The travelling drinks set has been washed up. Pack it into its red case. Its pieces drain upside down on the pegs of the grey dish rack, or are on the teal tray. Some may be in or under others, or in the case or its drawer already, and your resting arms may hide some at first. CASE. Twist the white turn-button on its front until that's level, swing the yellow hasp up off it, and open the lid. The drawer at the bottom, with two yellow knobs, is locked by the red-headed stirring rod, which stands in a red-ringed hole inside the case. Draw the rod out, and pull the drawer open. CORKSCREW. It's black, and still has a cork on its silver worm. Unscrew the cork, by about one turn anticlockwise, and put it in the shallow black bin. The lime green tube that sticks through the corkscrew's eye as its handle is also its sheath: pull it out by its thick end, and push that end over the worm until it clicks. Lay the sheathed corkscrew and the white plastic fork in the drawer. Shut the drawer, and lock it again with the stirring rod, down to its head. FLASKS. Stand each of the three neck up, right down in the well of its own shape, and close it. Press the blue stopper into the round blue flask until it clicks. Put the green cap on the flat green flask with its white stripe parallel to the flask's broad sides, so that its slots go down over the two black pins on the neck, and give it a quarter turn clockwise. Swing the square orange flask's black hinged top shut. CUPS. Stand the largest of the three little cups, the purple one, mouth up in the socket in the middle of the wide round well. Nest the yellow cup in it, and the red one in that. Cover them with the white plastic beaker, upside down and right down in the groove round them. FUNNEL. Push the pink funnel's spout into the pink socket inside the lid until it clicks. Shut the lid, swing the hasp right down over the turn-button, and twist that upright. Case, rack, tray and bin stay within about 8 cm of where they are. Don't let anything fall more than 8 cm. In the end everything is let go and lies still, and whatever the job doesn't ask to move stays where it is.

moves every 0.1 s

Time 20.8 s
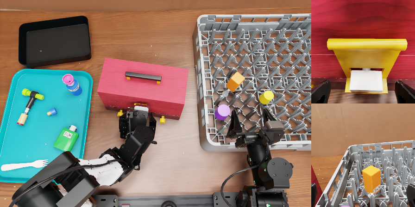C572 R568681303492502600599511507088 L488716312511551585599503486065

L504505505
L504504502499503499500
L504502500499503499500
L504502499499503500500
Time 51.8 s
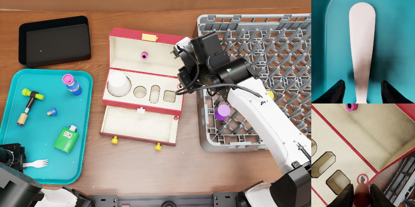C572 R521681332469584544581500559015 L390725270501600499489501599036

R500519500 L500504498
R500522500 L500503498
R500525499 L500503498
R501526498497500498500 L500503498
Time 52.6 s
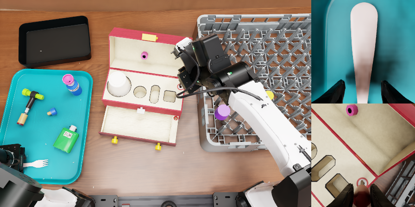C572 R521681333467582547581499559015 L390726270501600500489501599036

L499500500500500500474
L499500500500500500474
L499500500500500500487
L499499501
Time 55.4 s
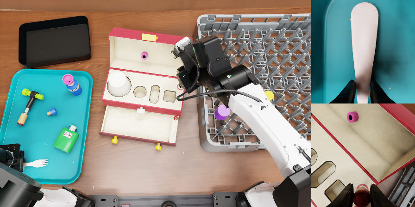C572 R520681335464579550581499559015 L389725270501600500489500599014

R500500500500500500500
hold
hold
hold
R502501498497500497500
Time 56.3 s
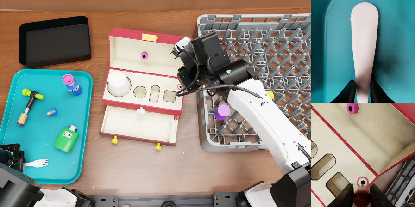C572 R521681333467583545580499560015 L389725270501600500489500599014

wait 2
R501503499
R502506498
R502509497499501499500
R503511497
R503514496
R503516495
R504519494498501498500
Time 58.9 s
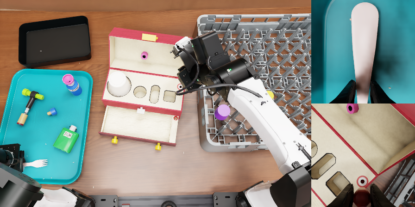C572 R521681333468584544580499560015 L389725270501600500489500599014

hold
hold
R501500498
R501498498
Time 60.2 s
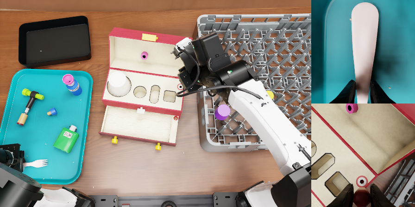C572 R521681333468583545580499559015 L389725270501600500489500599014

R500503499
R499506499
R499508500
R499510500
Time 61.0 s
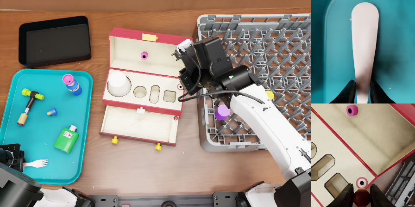C572 R521681333466581548580498559015 L389725270501600500489500599014

R499523499496500498500
R500524498496500498500
R501527497495500497500
R500500500500500500500
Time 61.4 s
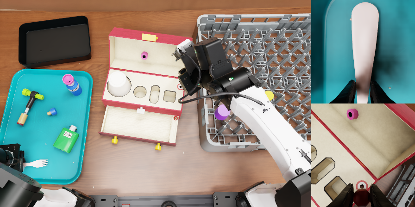C572 R521681333465579550580498560015 L389725270501600500489500599014

hold
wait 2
R499490502501500500500
R498478504502500501500
R498480503499500499500
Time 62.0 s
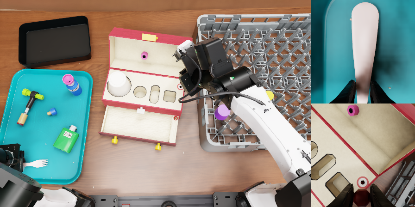C572 R521680332466581548580499560015 L389725270501600500489500599014

R498483505498500498500
R498499505497500498500
R498514505497500498500
R498516505
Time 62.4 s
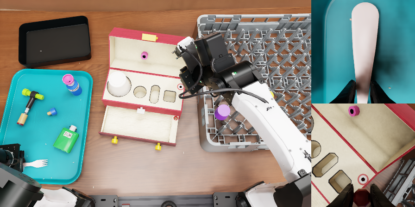C572 R522678331467582546580499560015 L389725270501600500489500599014

R498512504
R498511504
R498512504
R498511504
R498511504
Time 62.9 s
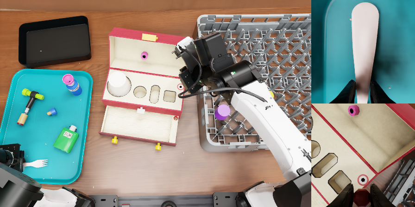C572 R521679332467583546580499560015 L389725270501600500489500599014

R499510502
R499506501
R500502501
hold
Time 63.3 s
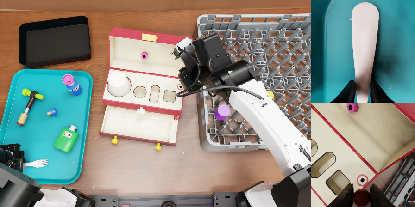C572 R521681332468583545580499560015 L389725270501600500489500599014

hold
R498500501
R497500502
R498500502
R499498502
R499497501
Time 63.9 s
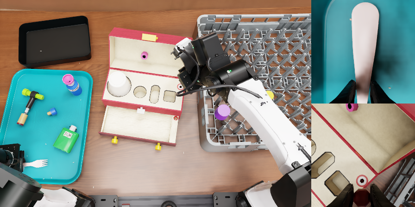C572 R521682333468584544580499559015 L389725270501600500489500599014

R499496501
R499496501
R499496501
R499496501
R499496501
R499497501
R499497501
R499497501
R499497501
R499497501
R499497501
R499497501
R499497501
R500498501
hold
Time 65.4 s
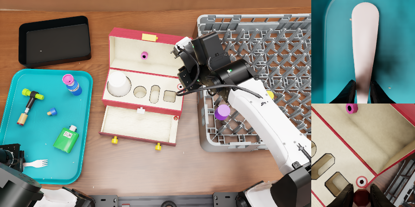C572 R521681333468583545580499559015 L389725270501600500489500599014

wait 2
R500503498499500500500
R501506497
R501508496498500499500
R501510495
R502514494497500499500
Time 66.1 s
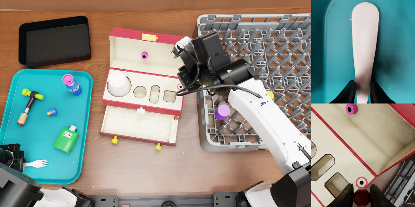C572 R521681333468583545580499559015 L389725270501600500489500599014

R502516493497500499500
R503520492497500498500
R503520491496500498500
R503520491496500498500
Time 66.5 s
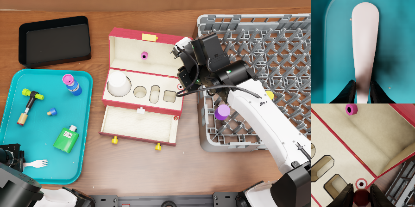C572 R521682334467583546580499560015 L389725270501600500489500599014

R504523491496500498500
R504524490496500498500
R505527489495500497500
R506530488494500497500
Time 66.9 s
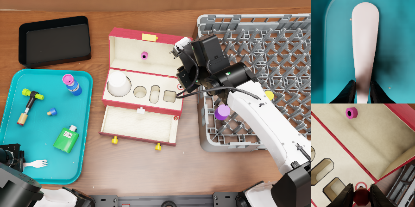C572 R520682335466581548580498560015 L389725270501600500489500599014

R506531487493500497500
R500500500500500500500
R500500500
hold
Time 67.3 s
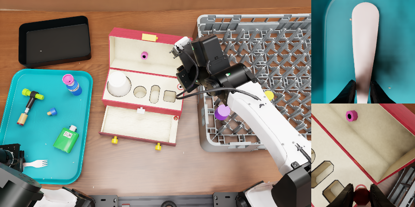C572 R520681335465580549580498560015 L389725270501600500489500599014

R500502499
R501504498
R500492500500500500500
R499481502501500501500
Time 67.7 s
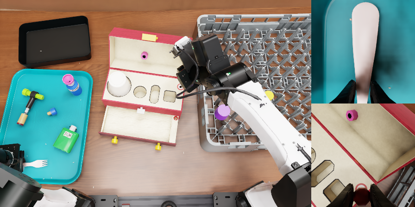C572 R520680335466580549580498560015 L389725270501600500489500599014

R500482500500500500500
R502490496498500499500
R503502493496500498500
R502505494496500498500
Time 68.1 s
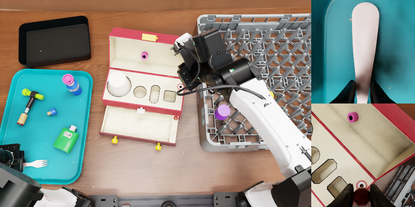C572 R520677334466581547580498560015 L389725270501600500489500599014

R502511495497500498500
R502517495497500498500
R502516495497500499500
R502516495497500499500
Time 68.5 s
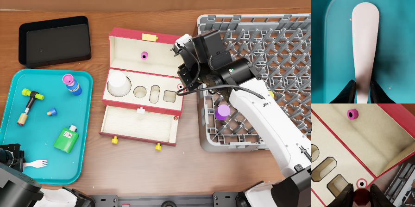C572 R521678334467582547580498560015 L389725270501600500489500599014

R502514495497500499500
R501513495
R501513495
R502513495
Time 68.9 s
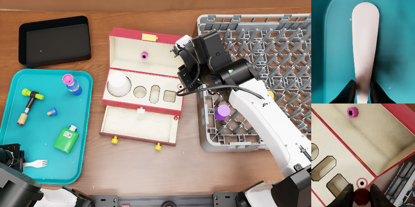C572 R521679333467583546580499560015 L389725270501600500489500599014

R501510496
R500506498
R500503499
hold
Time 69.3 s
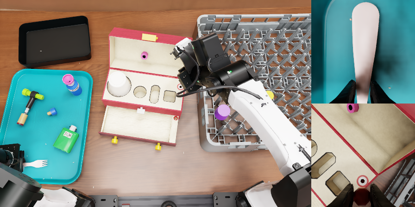C572 R521681332468583545580499560015 L389725270501600500489500599014

hold
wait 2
R499490501501500501500
R500480502502500501500
R498482504
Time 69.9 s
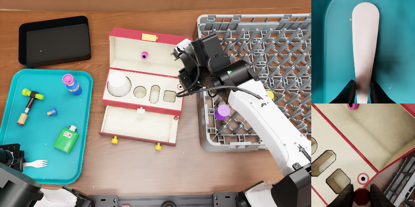C572 R521681332468584544580499560015 L389725270501600500489500599014

R495484508
R497496505501500500500
R498505502
R498503502
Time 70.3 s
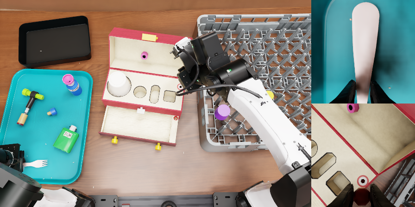C572 R521681333468584544580499560015 L389725270501600500489500599014

hold
hold
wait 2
R500503500
R500506500
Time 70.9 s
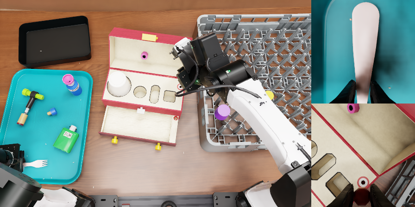C572 R521682333468583545580499560015 L389725270501600500489500599014

R501507499
R501507499
R500506499
R500506499
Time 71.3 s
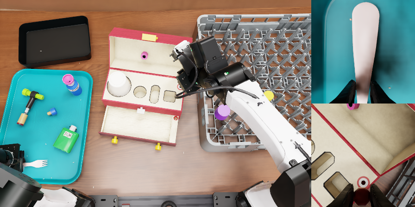C572 R521684333468584544580499560015 L389725270501600500489500599014

R501506499
R501506500
R501505500
R501506500
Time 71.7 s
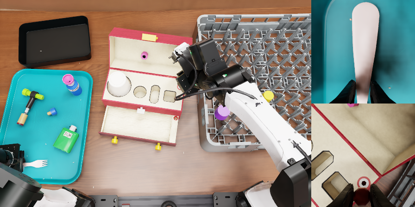C572 R521687332468584544580499560015 L389725270501600500489500599014

R501507500
R501507499
R501507499
R501507500
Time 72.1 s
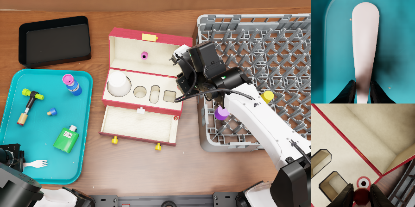C572 R521690332468584545580499560015 L389725270501600500489500599014

R501507500
R500507500
R500508499
R500508499
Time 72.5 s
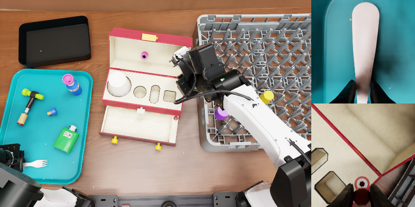C572 R521692333469583546581498559015 L389725270501600500489500599014

R499509499
R499509499
R498509499
R498510498
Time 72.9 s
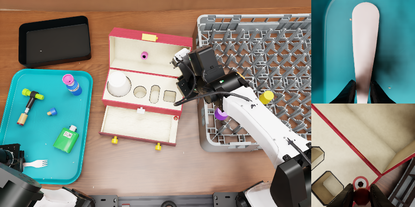C572 R522694333470583546581497559015 L389725270501600500489500599014

R498511498497499501500
R497511498497499501500
R497512498497498501500
R497513497497498501500
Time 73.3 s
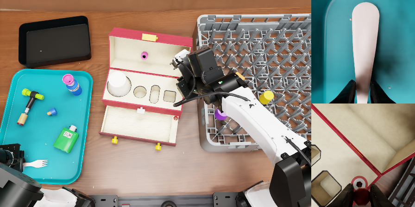C572 R522696333471584546581496558015 L389725270501600500489500599014

R496514497497498502500
R496512497497498502500
R495512496497498502500
R495513496497498502500
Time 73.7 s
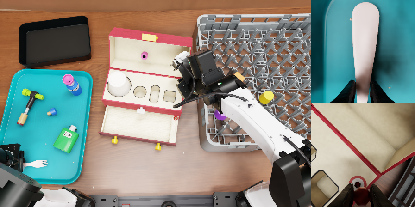C572 R523698333472584547581495558015 L389725270501600500489500599014

R494514496496498502500
R494515496496497503500
R493515495497497503500
R493513495497497503500
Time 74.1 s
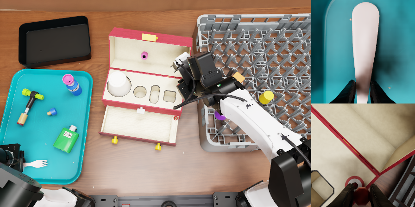C572 R524700333473583548582494557015 L389725270501600500489500599014

R500500500500500500500
R500500500
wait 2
R500503499
R500505498
R501508497
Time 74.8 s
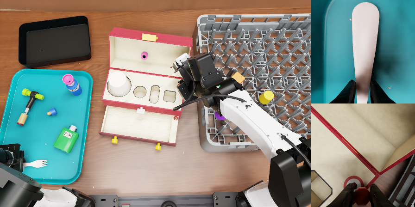C572 R524701333473583549582494557015 L389725270501600500489500599014

R500506497
R500504497
R500505497
R500504497
R500505497
R500505497
R500505497
R500505497
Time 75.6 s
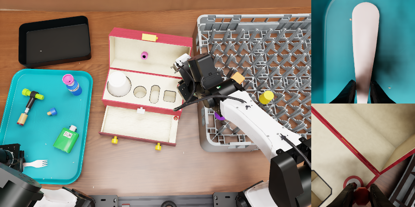C572 R524701333473583549582493557015 L389725270501600500489500599014

R500505497499500500518 L497482502501500503500
R500504497499500500518 L493464504502501505500
R500503498499500500511 L501452512503513506500
L509451521503525505500
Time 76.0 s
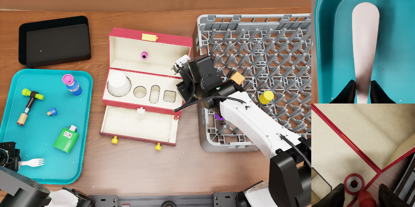C572 R524703333473583548582494557032 L390715271499600501494499600014

R500479499502500501500 L531472522501541501500
R501457498504499502500 L544491521499552499500
R502446497505499503500 L549498520499559499500
R499433503509499505500 L552500517498562498500
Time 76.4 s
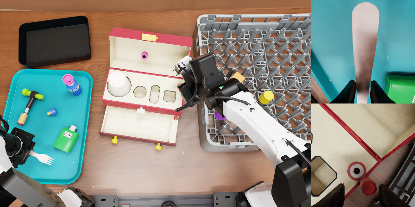C572 R525697329474585545582495557032 L403710279499600502544499590014

R519447498507506504500 L550495520500562500500
R540464493503512503500 L549492522502563501500
R561468485502520503500 L550488523504562502500
R573470476501524503500 L550485523505562503500
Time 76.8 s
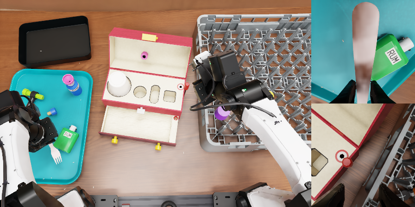C572 R538687325478584550589496546032 L419705288498600506590499544014

R575471466502527503500 L552481523506562504500
R573473462503528503500 L552477523507562505500
R569479454502529503500 L553475520508561505500
R567484450502531502500 L554475516509561505500
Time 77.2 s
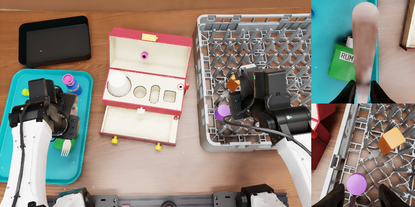C572 R561680311491584554598500518032 L437699294500599513598503480014

R552491456502526501500 L556481510506561504500
R539495464501521500500 L557486508504562504500
R523499479500513500500 L556495509499562504500
R514500489500507499500 L555503509494561504500
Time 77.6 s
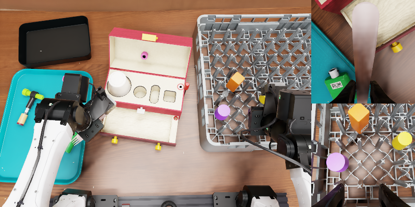C572 R571678301500583556600502498032 L455696297505599514566507425014

R508499495500504499500 L555516510489561505500
R506499496500503498500 L556523510486560504500
R506498496500503498500 L554530507485556503500
R506498496500503498500 L550535505485553502500
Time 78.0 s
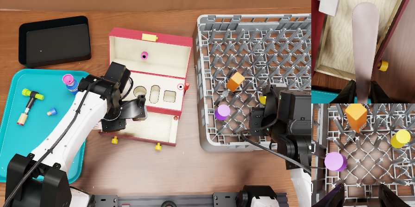C572 R572678300501583555600501497032 L473704300502600495511495401014

R505498497 L533542498488537501500
R504498499 L517548493491523500500
R503499499 L507541493495511500500
L501536488494506501500
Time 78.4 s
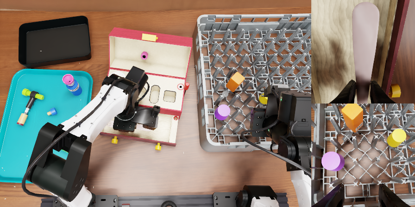C572 R573678299503583556600500495032 L478716300499599488488488401014

L500530489495504501500
L501528490496503500500
L500521489496502500500
L500515489496502501500
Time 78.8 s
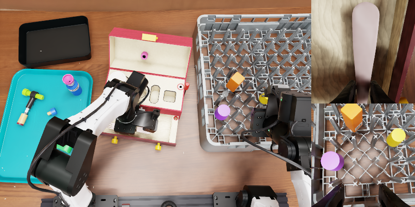C572 R573678299503583556600500495032 L478722300499599488487488402014

L501510491496502501500
L501509492497502500500
L501509492497502500500
L501509492497502500500
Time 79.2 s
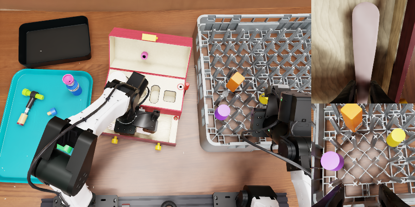C572 R573678299503583556600500495032 L478723299499599487486487402014

L501508493497501500500
L501505495
L501502497
hold
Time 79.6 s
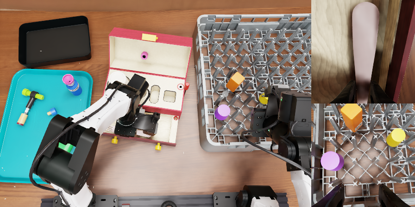C572 R573678299503583556600500495032 L478724297498599485486485402014

hold
hold
hold
R486494516497491499508
R472489531494483498508
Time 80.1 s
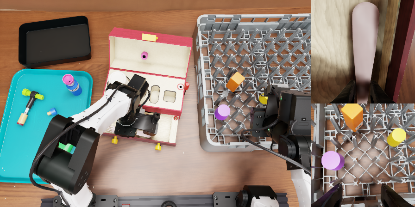C572 R572677301502584554600500498038 L478724297499599485486485402014

R452487546492474498500
R438492551490469499500
R431499547490469499500
R427503545491469499500
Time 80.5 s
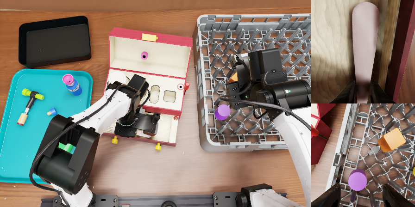C572 R554677318490591540596498527040 L478724297499599485486485402014

R426512538492471498500
R426517535492472497500
R436523526493477497500
R446525522494482499500
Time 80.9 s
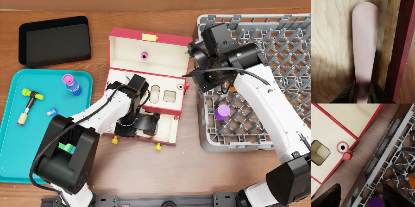C572 R533684329486595527586499551040 L478724297499599485486485402014

R465525511496489500500
R478525504499493501500
R486516500500495502500
R491513495498496501500
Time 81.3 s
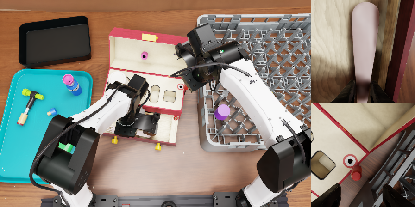C572 R528690331485596525583499555040 L478724297499599485486485402014

R491508495498496501500
R491507496499496501500
R491507496499496501500
R491506496498496501500
R493505496498497501500
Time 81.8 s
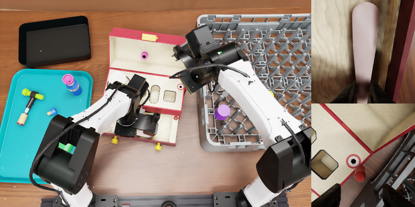C572 R527690331483596524582500557040 L478724297499599485486485402014

R496504498
R498504499
R499504500
R500504500
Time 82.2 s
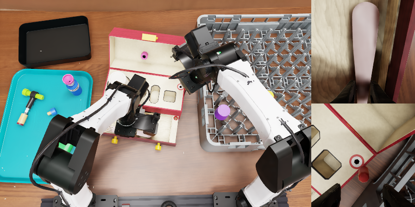C572 R526691330483596523581501558040 L478724297499599485486485402014

R500502500
hold
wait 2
R500503501
R499506501
